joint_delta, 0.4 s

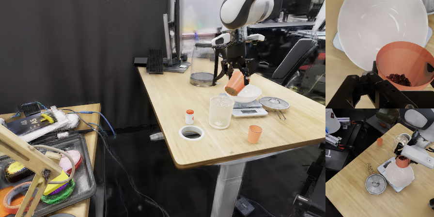R joints -17 28 -1 -110 -9 126 -93, 539 -201 122, -23 -8 -97, -96 15 22, 71. Camera 207 528 411, 65 -58 -48, -67 -74 -2

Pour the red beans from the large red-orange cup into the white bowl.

R489501518518529462470460
